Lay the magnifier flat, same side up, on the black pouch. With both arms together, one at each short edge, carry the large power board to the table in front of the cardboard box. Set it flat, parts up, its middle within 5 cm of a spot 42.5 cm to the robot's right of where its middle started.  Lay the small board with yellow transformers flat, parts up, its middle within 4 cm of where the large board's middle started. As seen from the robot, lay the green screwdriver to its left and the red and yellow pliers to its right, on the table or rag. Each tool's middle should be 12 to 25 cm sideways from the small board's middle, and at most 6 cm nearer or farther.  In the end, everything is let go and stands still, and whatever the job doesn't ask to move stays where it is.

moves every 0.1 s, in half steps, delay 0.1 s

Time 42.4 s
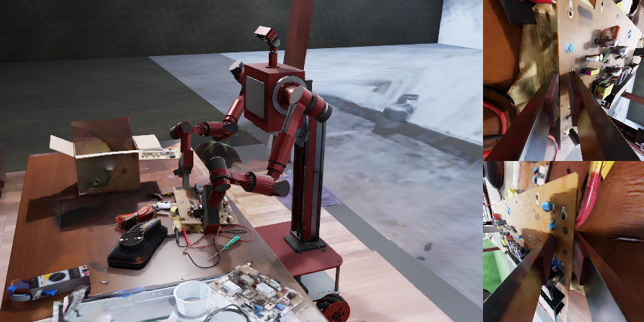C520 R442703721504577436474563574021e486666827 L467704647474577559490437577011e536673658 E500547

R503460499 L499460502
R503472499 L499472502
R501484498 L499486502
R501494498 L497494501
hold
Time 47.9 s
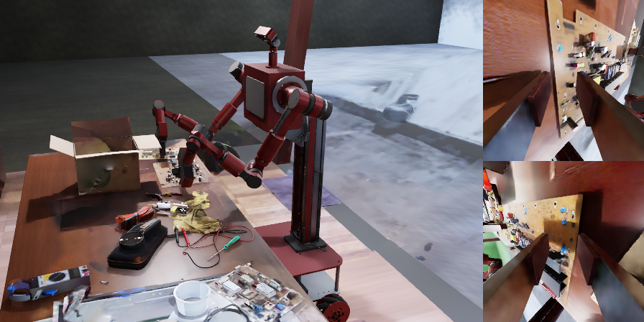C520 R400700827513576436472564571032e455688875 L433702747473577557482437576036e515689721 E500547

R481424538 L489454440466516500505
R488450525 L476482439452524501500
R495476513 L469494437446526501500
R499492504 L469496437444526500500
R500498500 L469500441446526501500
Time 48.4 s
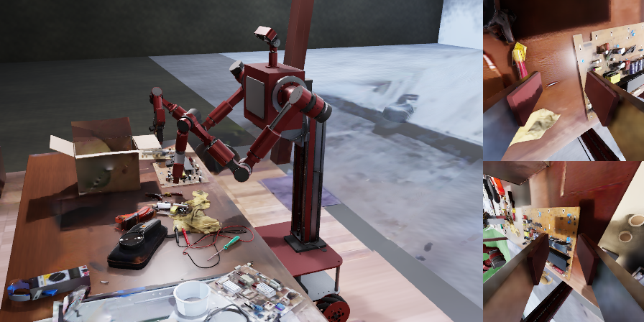C520 R397686834513576436472564571032e445682877 L429695731481594530499469595049e503677709 E500547

L472506444448524502500
L482520463468514501500
L492530482485506501500
L497518492494502500500
L501506498
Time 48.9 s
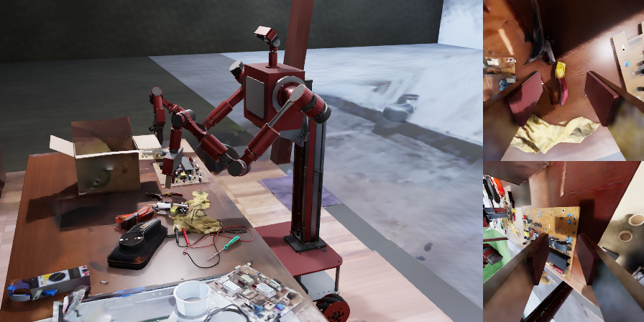C520 R397686834513576436472564571032e445682877 L424699722483599503514500599049e498671702 E500547

L500500500
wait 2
L497512497500498500500
L495524496500494500500
L495534496
L499542497
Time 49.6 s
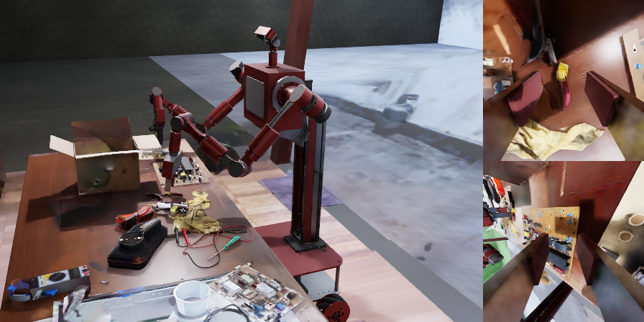C520 R397686834513576436472564571032e445682877 L424703721483599502512500599049e499672702 E500547

L501534498
L500522500
L500510500500500500460
L500502500500500500460
L500498500500500500475
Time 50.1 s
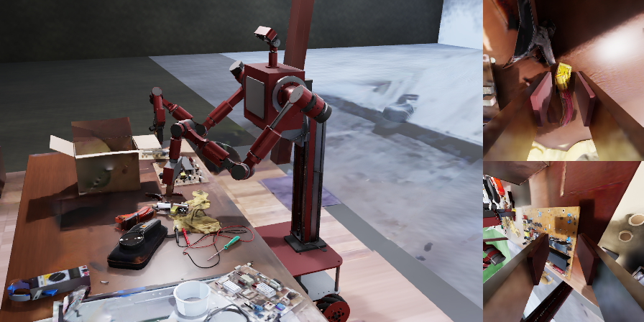C520 R397686834513576436472564571032e445682877 L423709721483599502511500599017e502675702 E500547

L500498500500500500484
L500500500500500500484
L500500500500500500484
L500482500
L500464500
L500458500
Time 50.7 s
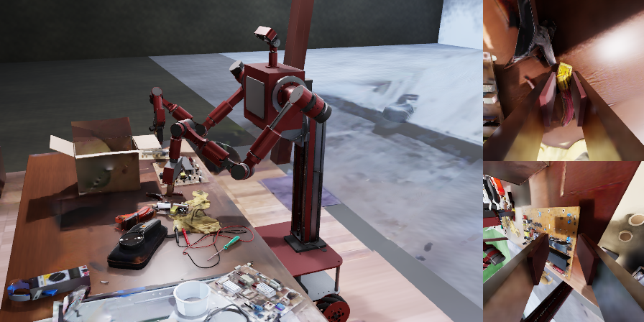C520 R397686834513576436472564571032e445682877 L424707720484599501511501599017e501674702 E500547

L498456499
L498474499
L499492502
hold
hold
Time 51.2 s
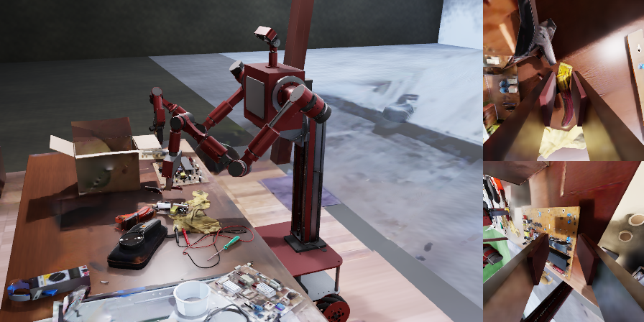C520 R397686834513576436472564571032e445682877 L424701720484599501511501599017e500673703 E500547

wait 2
L515500512502498501490
L530500522
L563502548500494500490
L589502568500492500490
L597512578500492500490
L596518575500492500490
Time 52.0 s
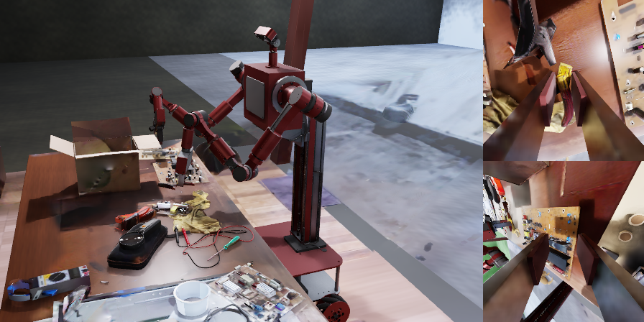C520 R397686834513576436472564571032e445682877 L441701733483598500505501600017e506681709 E500547

L569526554
L541534533500498500490
L518530515
L505524504
L501512498501500498522
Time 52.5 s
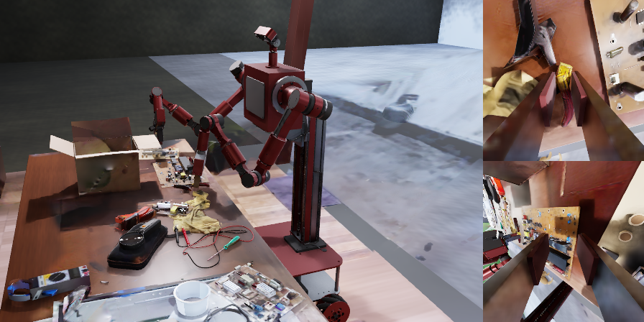C520 R397686834513576436472564571032e445682877 L451708742483599501503500600017e514689716 E500547

L500502500500500500522
L500498500500500500511
hold
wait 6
L498482499
L499464497
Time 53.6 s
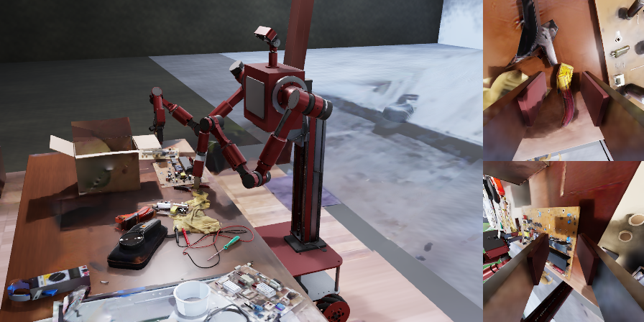C520 R397686834513576436472564571032e445682877 L451708741483599500502501600039e513688715 E500547

L492436476499502502536
L486416454501504503536
L476434418500508504514
L467460389500510506500
L465482373500510506500
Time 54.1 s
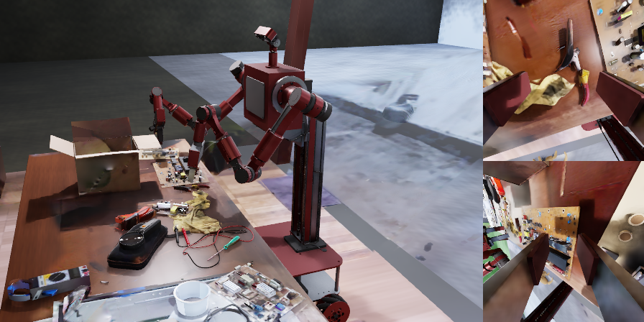C520 R397686834513576436472564571032e445682877 L447693725481598501508500600075e507681706 E500547

L465494373502510507500
L466498371500510506500
L466498369500510506500
L468504376500508506500
L470510383500508504500
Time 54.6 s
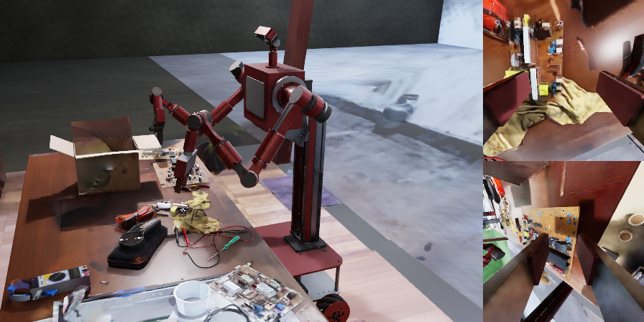C520 R397686834513576436472564571032e445682877 L437693693475597504519500598075e511676684 E500547

L479516421501506503500
L489520455
L496514483
L500504496
hold
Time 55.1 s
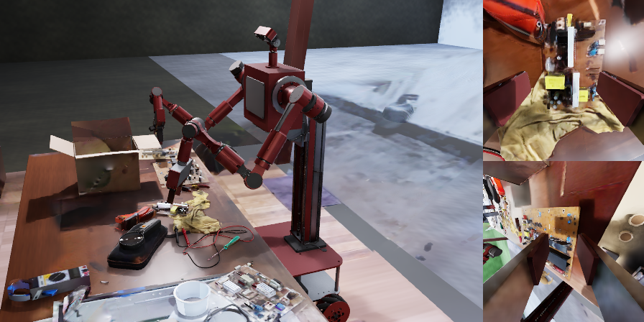C520 R397686834513576436472564571032e445682877 L434696681474596505521500598075e515674675 E500547

hold
L501514496
L502530494499502502500
L501544496
L501548498
L503536499
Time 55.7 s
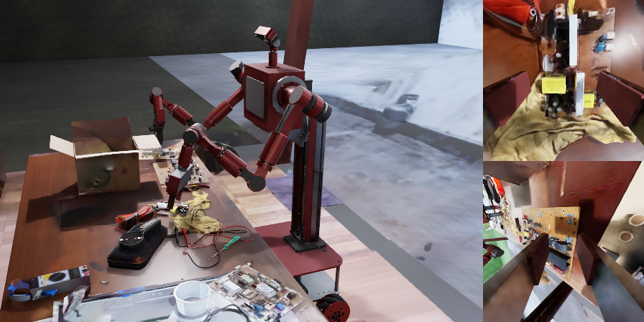C520 R397686834513576436472564571032e445682877 L434702681473596506522500597075e518676675 E500547

L503524499
L500512500500500500460
L500504500500500500460
L500500500500500500460
L500498500500500500460
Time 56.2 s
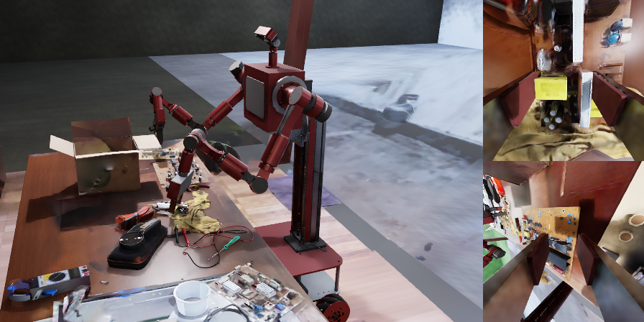C520 R397686834513576436472564571032e445682877 L434707680473596506522500597056e520678675 E500547

L500498500500500500460
L500482500
L500464500
L500458500
L498456499
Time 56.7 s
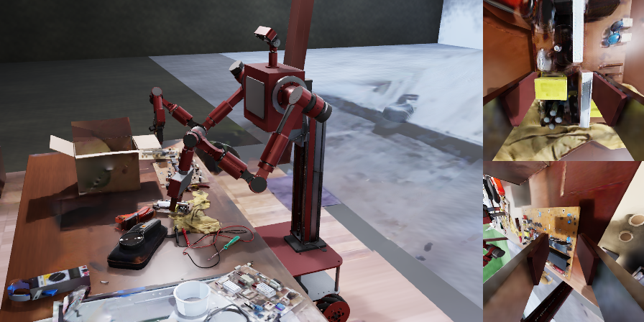C520 R397686834513576436472564571032e445682877 L435702680474596505522501597056e518677675 E500547

L498474499
L499490502
L500498500
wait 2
L514498503500494500490
L528500506500488500490
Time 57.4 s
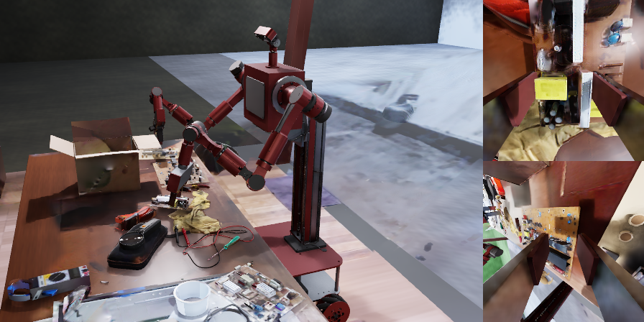C520 R397686834513576436472564571032e445682877 L435698680473596505521501598056e517676675 E500547

L557502509500474500490
L581502512500462500490
L593504514501458498490
L597504516501458498490
L592510516500460500490
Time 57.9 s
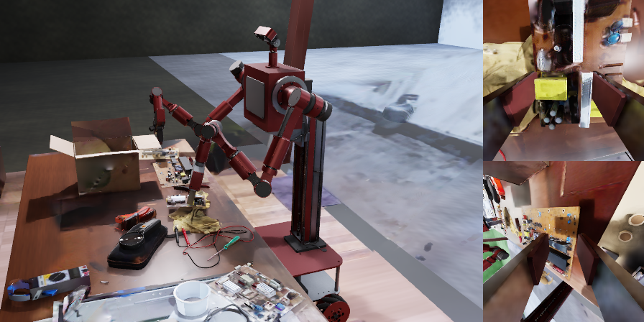C520 R397686834513576436472564571032e445682877 L456698683473596496487501599056e526686682 E500547

L586516516500462500490
L560526512500474500490
L534534507500486500490
L516530502500494500490
L506522500
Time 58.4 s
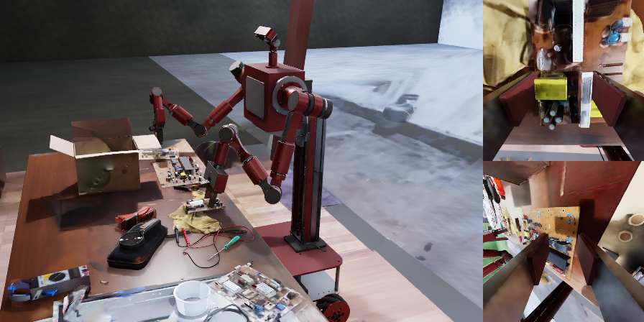C520 R397686834513576436472564571032e445682877 L470705686475596491467501594056e535695689 E500547

L502512501501500498518
L500502500500500500518
L500500500500500500511
hold
hold
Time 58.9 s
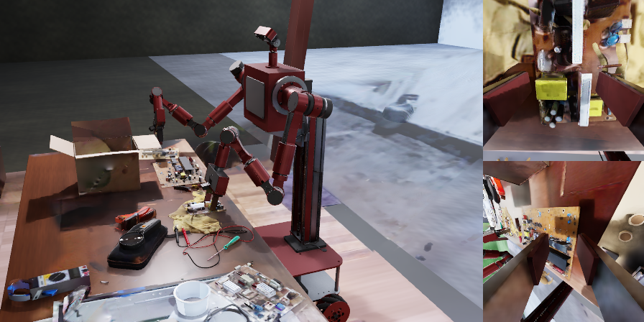C520 R397686834513576436472564571032e445682877 L470706686475596491467500594074e535695689 E500547

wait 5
L499480497
L500462496
L509440471500492500462
L516426448500486500462
L524446415499478502484
L532470393499472502500
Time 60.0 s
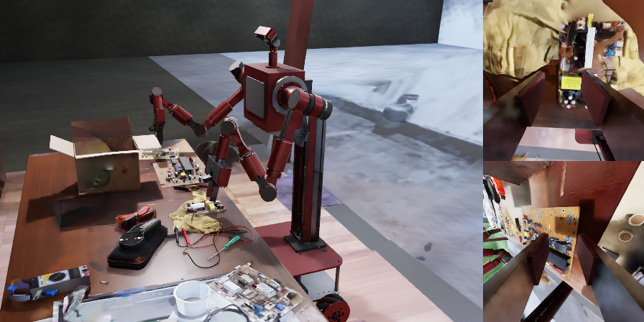C520 R397686835513576436472564571032e445682877 L472693675475596488458500591038e531690683 E500547

L540488385500470500500
L538496384500470500500e543484437
L539498382500470500500e548482437
L541498381500470500500
L540500383500470500500
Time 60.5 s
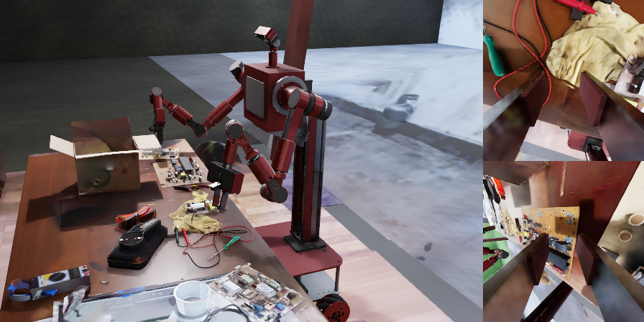C520 R397686835513576436472564571032e445682877 L482691647479596482437500577036e538686671 E500547

L538500384500470500500
L536508389500472500500
L535516396500474500500
L524524432500482500500
L514530464500492500500
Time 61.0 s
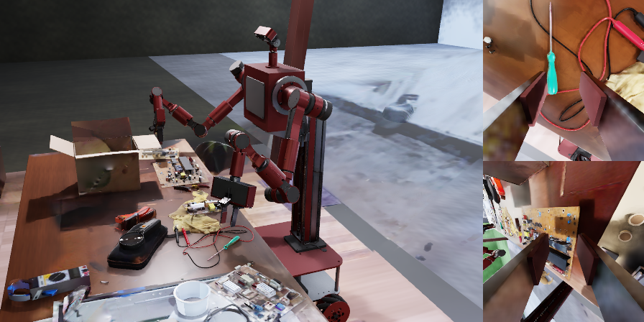C520 R397686834513576436472564571032e445682877 L492694618484596477418500558036e547682661 E500547

L507520488
L503506497
hold
hold
L507514503
L513530505498502499500
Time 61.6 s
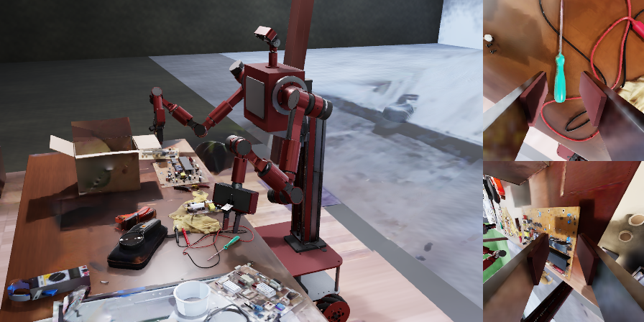C520 R397686834513576436472564571032e445682877 L492697616484596477418500558036e550683662 E500547

L511546504
L506554502
L501542503
L502528501
L500512500500500500464
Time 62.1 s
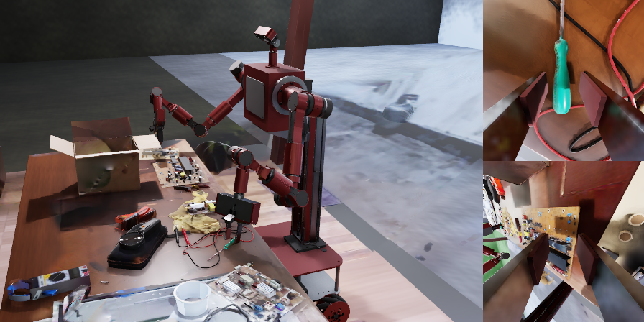C520 R397686834513576436472564571032e445682877 L494708617484596477419501559036e555688665 E500547

L500502500500500500464
L500500500500500500482
L500500500500500500482
L500500500501500498482
L500476500
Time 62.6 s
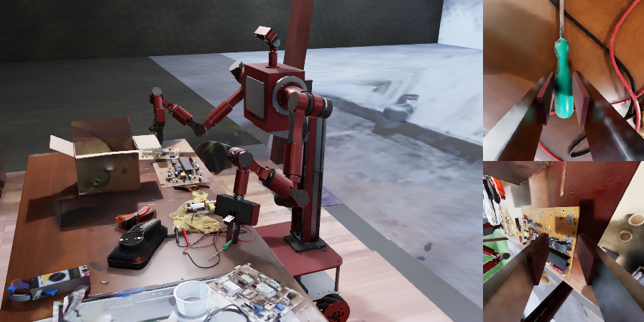C520 R397686834513576436472564571032e445682877 L494708617484596477419501558020e555688665 E500547

L500454500
L500446500
L498444499
L498468499
L498490499
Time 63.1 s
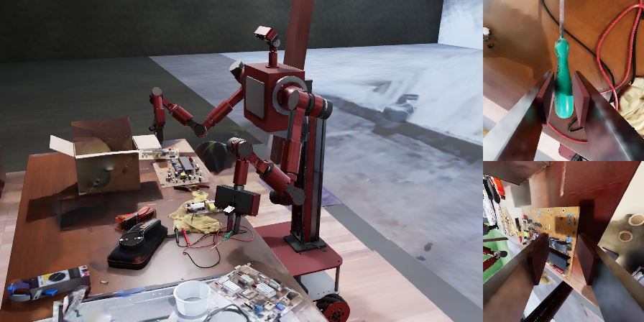C520 R397686834513576436472564571032e445682877 L494698617485596477419501558020e551684662 E500547

hold
hold
L498500512500506500490
L495498524500512500490
L491498552500522500490
L488496577500532500490
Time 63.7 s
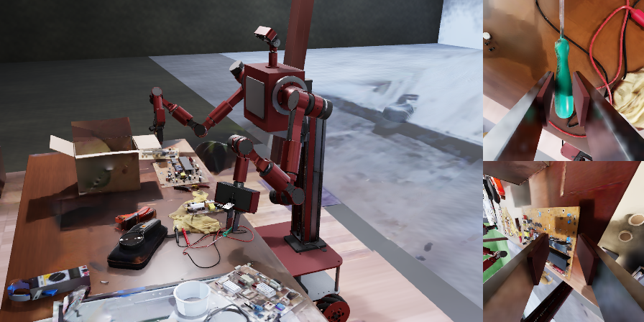C520 R397686834513576436472564571032e445682877 L493697622483596478424501565020e551685663 E500547

L485498591500540500490
L483498594500542500490
L485502595502540501490
L484504592502540501490
L486522580500534500490
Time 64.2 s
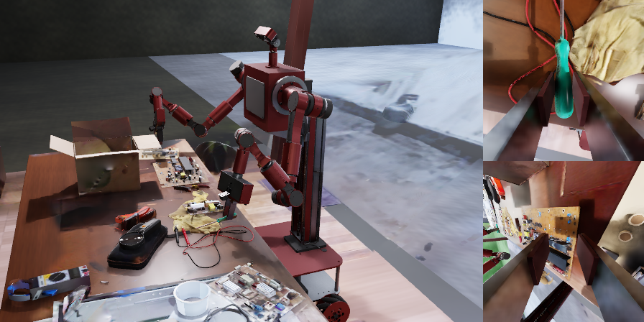C520 R397686834513576436472564571032e445682877 L488697647476596486453501588020e552689668 E500547

L488538570500530500490
L494544543501518498490
L498544516501506498490
L500534504
L501522503
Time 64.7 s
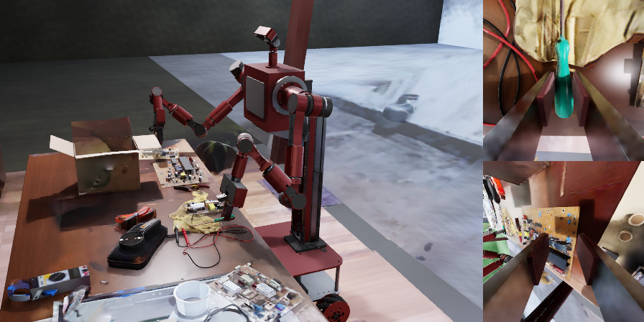C520 R397686834513576436472564571032e445682877 L487707657474596491467500594020e556694673 E500547

L502510501500500500524
L500502500500500500524
L500500500500502500512
hold
hold
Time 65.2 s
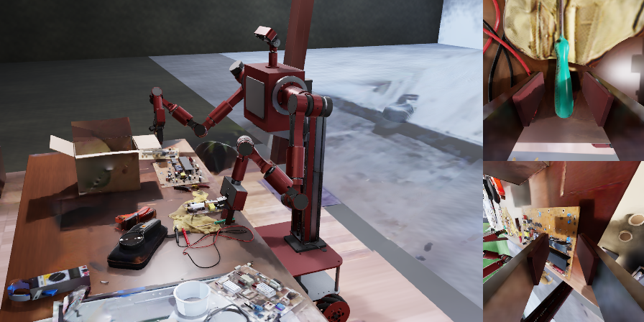C520 R397686834513576436472564571032e445682877 L487708657474596491467500594043e557694674 E500547

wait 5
L500482500
L500466500
L484440485498498506500
L472420472496498509500
L456422453495500513500
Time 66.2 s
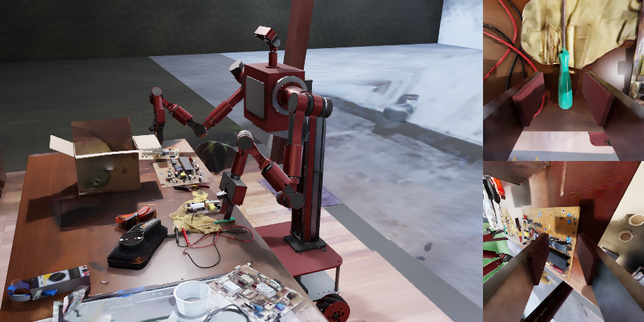C520 R397686834513576436472564571032e445682877 L485698654472595490467500594043e552691671 E500547

L444434440494500517500
L456454453494500515500
L473472470496500509500
L488486487
L497496497
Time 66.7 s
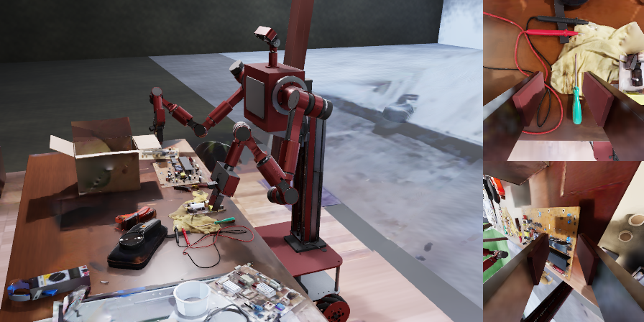C520 R397686834513576436472564571032e445682877 L476688645463592486467501594043e546685665 E500547

hold
hold
hold
hold
hold
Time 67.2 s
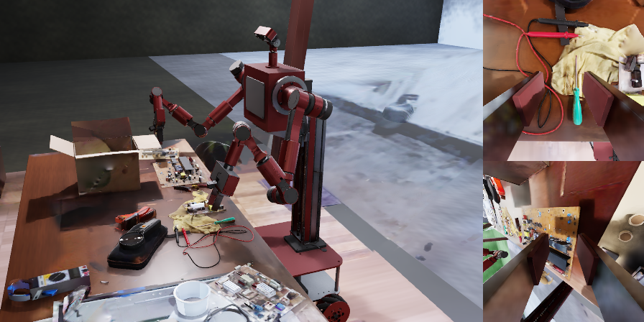C520 R397686834513576436472564571032e445682877 L475688645462592486467501594043e546685664 E500547

hold
hold
hold
hold
hold
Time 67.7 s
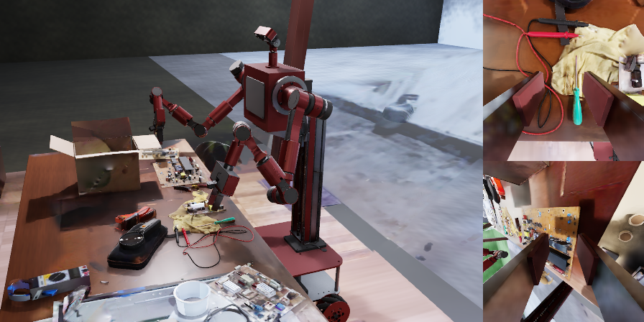C520 R397686834513576436472564571032e445682877 L475688645462592486467501594043e546685664 E500547

hold
hold
hold
hold
hold
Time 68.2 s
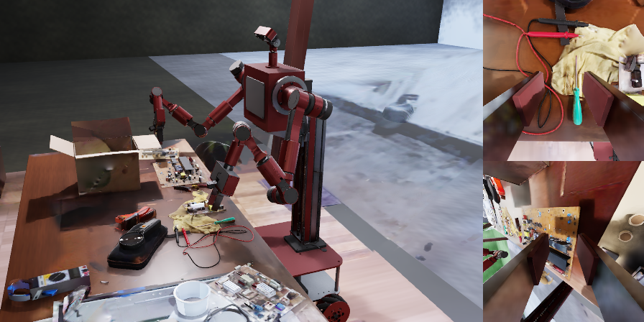C520 R397686834513576436472564571032e445682877 L475688645462592486467501594043e546685664 E500547

done
